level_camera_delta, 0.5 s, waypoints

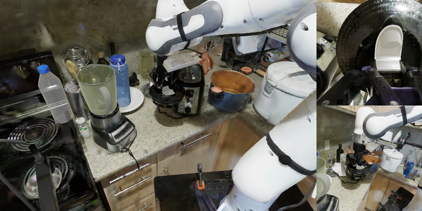R 27 504 685, -3 100 -1, -85 -3 -53, 39. Camera 746, 0 66 75, 100 0 0

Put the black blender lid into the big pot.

R503489508501502497461
